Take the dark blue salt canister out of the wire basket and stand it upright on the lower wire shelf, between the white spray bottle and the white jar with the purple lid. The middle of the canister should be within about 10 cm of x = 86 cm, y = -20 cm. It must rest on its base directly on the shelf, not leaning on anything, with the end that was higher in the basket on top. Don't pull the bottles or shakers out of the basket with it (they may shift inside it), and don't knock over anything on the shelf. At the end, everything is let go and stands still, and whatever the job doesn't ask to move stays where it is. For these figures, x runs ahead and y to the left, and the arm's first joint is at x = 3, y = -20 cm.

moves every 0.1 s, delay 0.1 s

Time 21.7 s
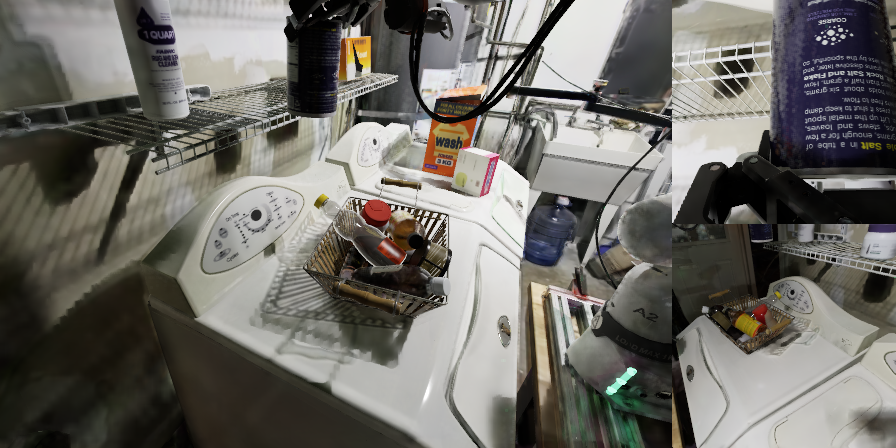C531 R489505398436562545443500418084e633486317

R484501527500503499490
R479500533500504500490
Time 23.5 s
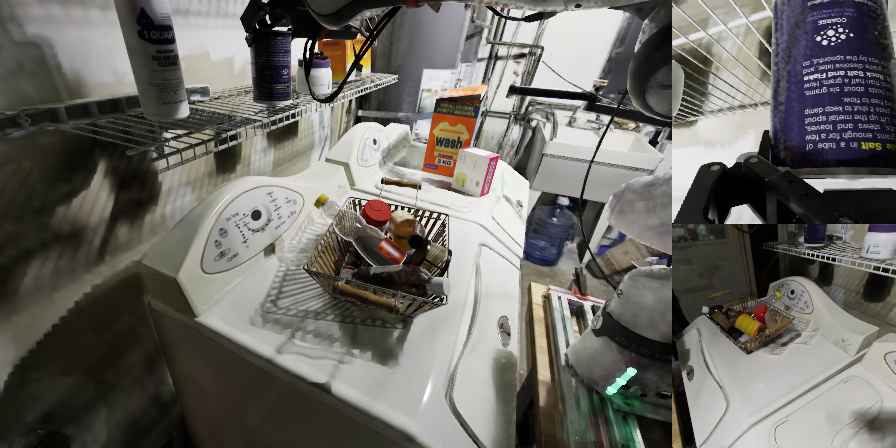C531 R464510446447563556427500432084e595495346

R483493516501504499490
R486493509
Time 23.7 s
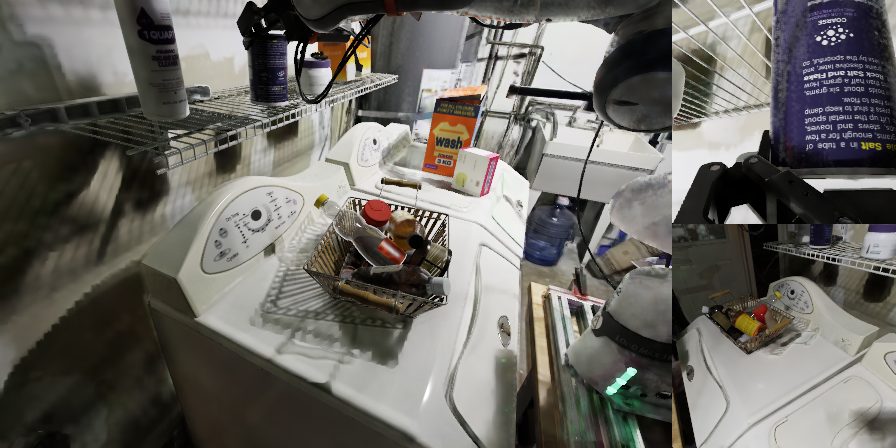C531 R462512450449564558425500434084e591498349

R489493503
R491492499
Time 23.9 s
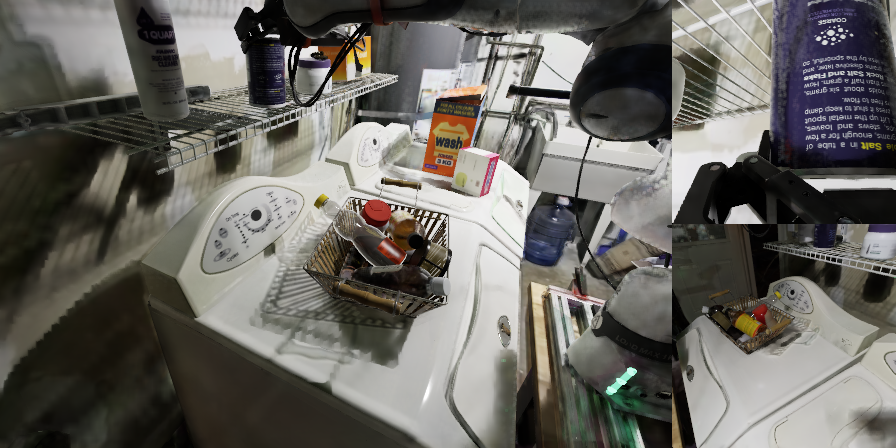C531 R460514453450563559424501435084e588501351

R494492497
R495495495
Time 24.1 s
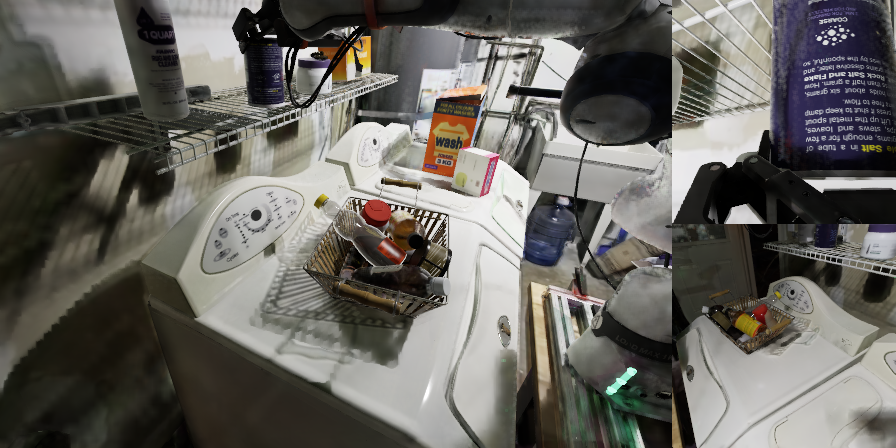C531 R459514454450563560424501435084e587502352

R497498495
R497501494
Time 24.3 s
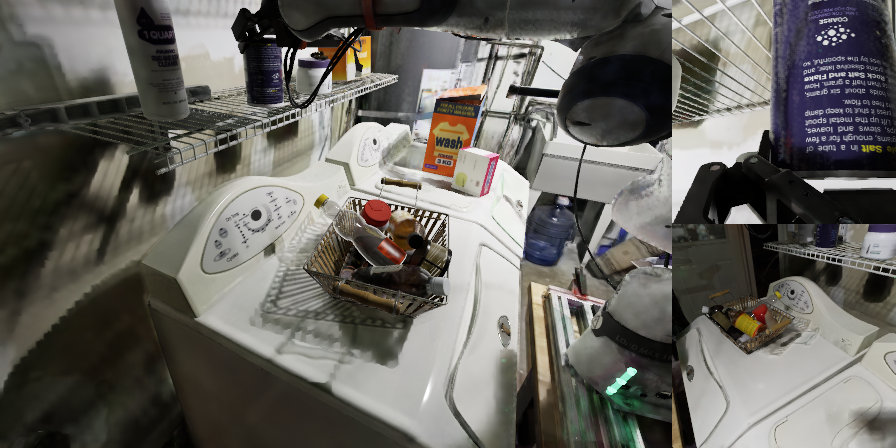C531 R458514455450563560424501435084e587502352

R497504494
R497504494
R497504494
R497504494
R497504494
R497504494
R498504494
R498503494
R498504494
R498503494500500499514
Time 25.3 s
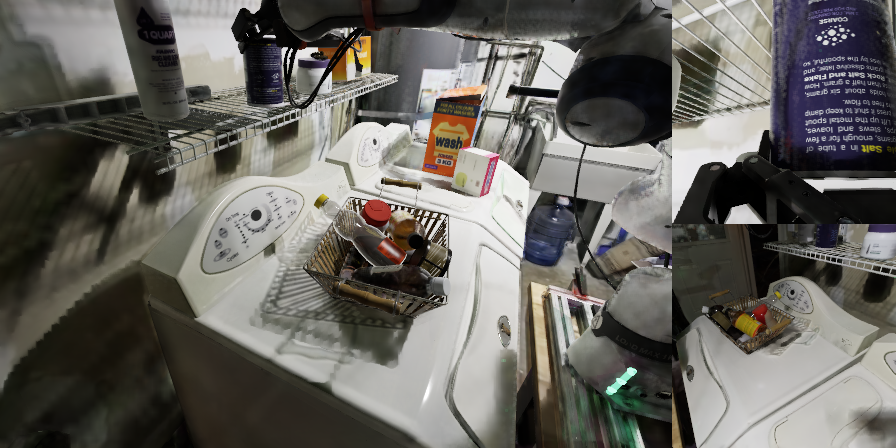C531 R458514455450563560424501435084e587502353

R498503494500500499505
R499502492500500499505
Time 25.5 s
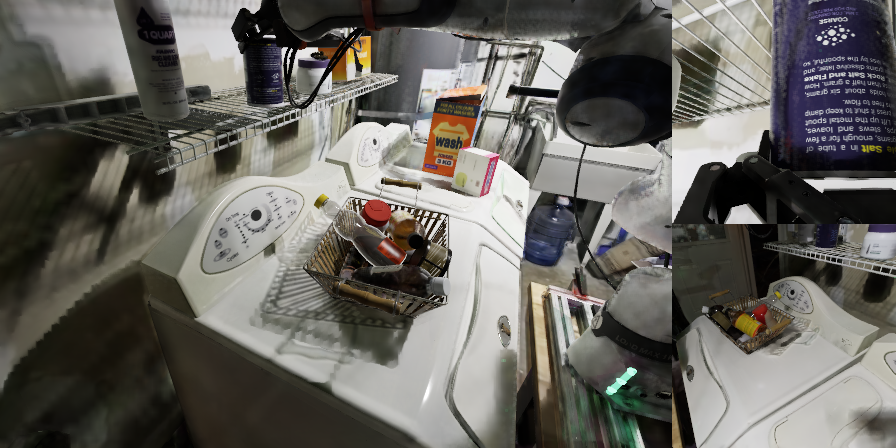C531 R458514455450563560424501435085e587502352

R500500491
R505491488
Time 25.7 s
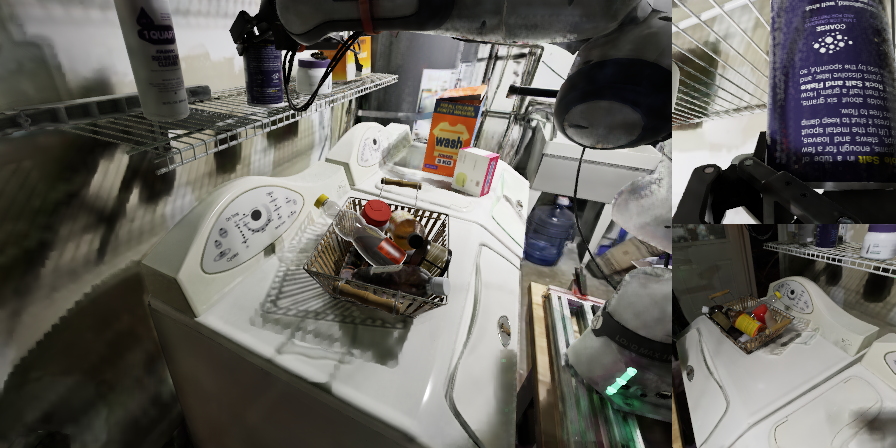C531 R458515454450563560424502435088e586503352

R510486484
R517478476
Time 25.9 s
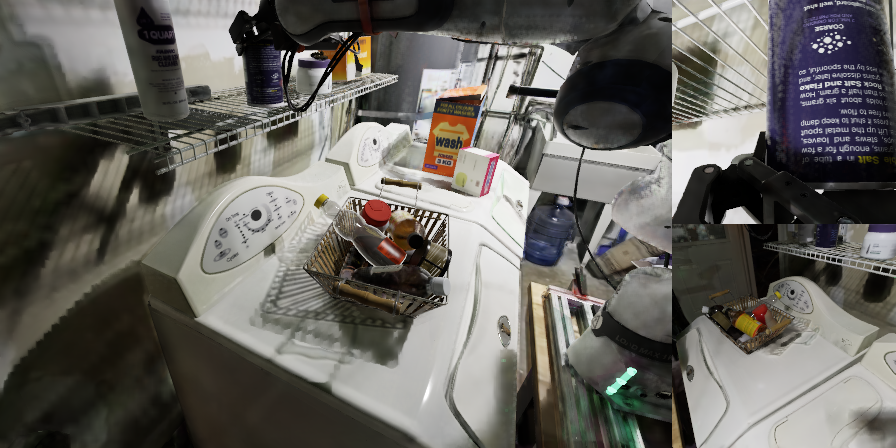C531 R458515454450562560424502435088e586503352

R524472470
R529469466
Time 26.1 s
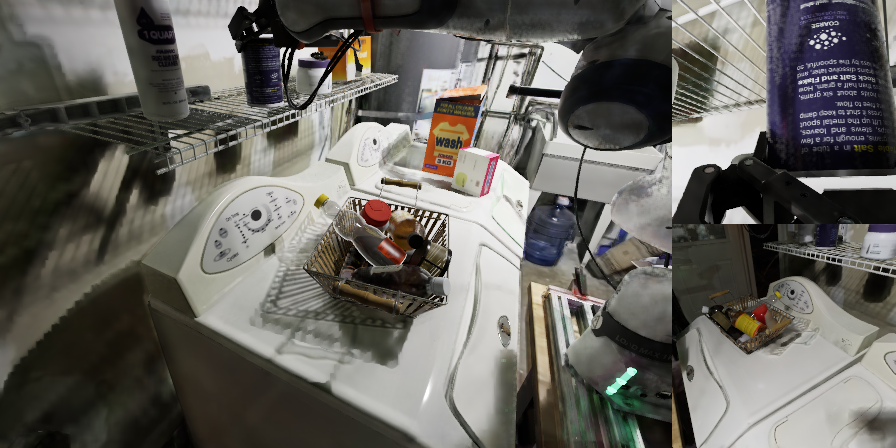C531 R458512452450561561424502435088e587502350

R534468464497500499500
R536472467496500498500
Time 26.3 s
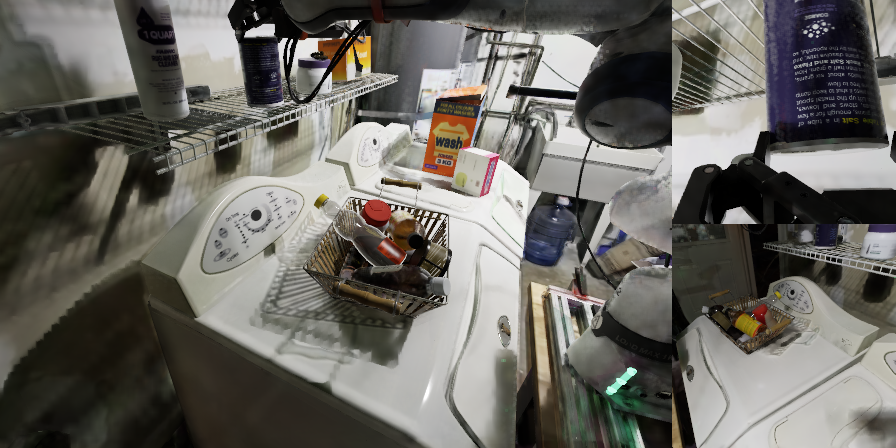C531 R460507448449560562424503435088e590500346

R536477470495500498500
R529489480495500497500
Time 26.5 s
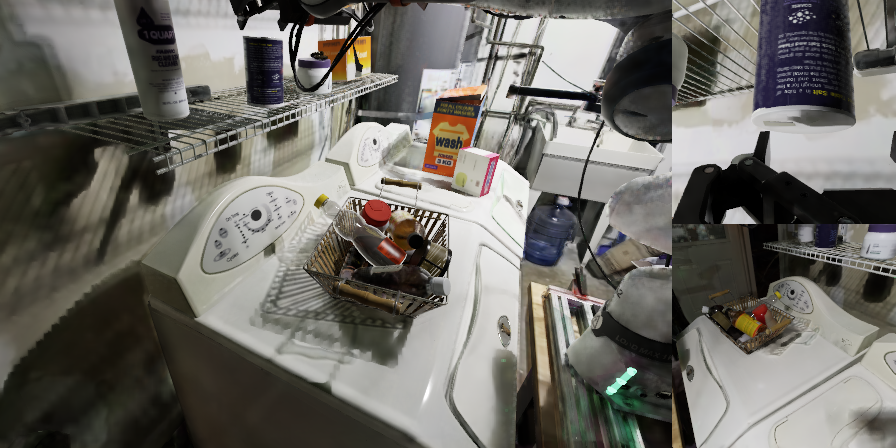C531 R463501443449559562424502435088e593497343

R523498489496500497500
R518504496496501497500
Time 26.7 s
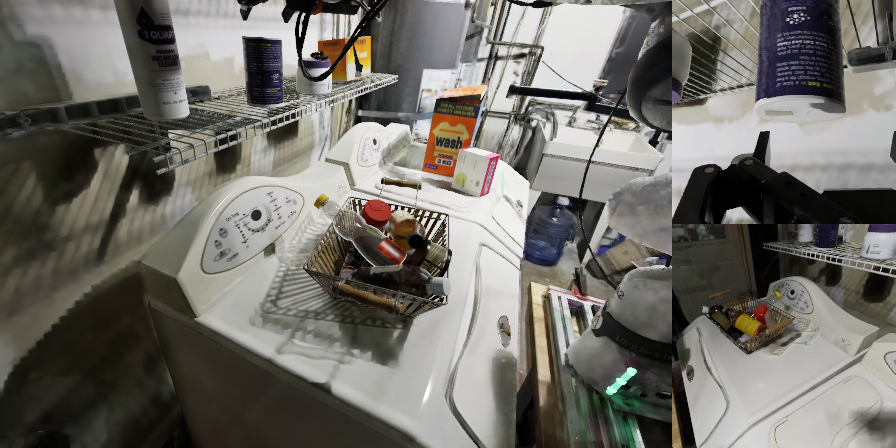C531 R465498440448560561424501435088e596495341

R516505499497501497500
R515504499497501497500
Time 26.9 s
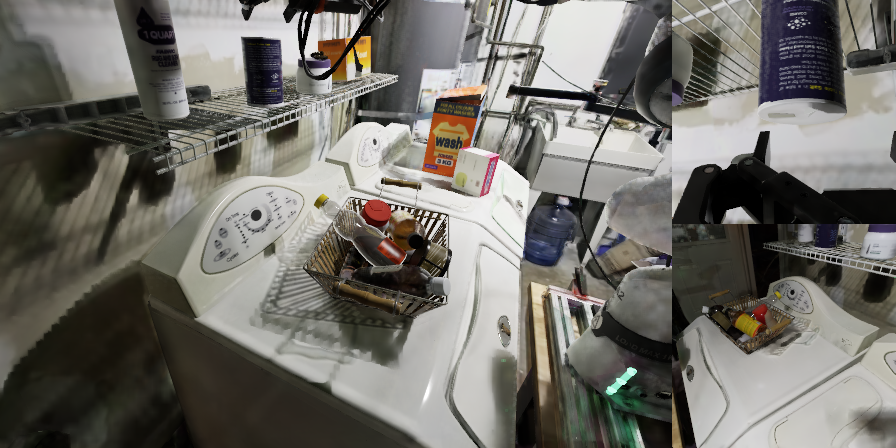C531 R466499439448560561424501435088e597495341

R514502498498500497500
R512501497497500498500
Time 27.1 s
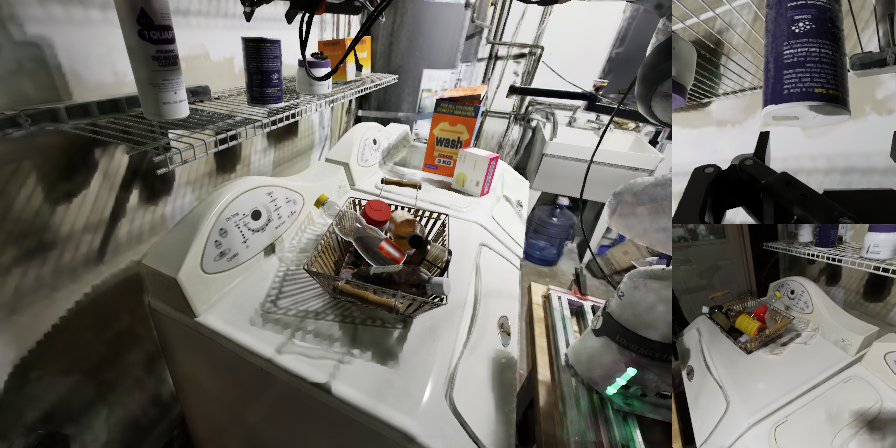C531 R467499440449561561424502435088e597494341

R508501497
R505501498
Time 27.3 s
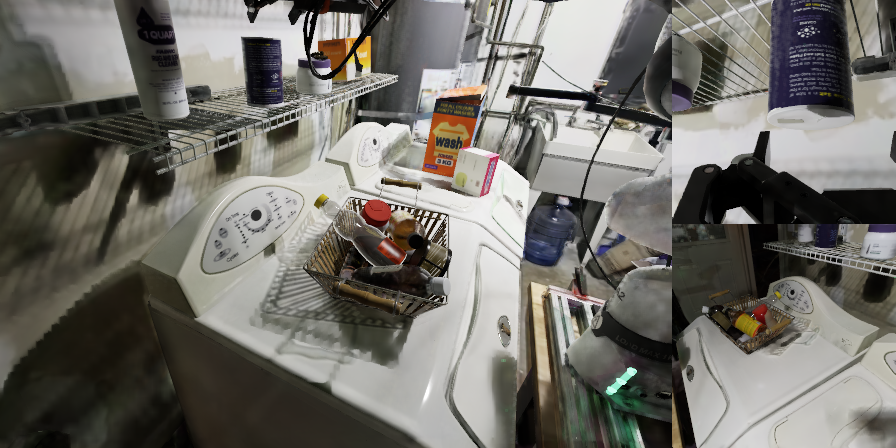C531 R469499439450562561424502435088e599493341

R502501499
hold
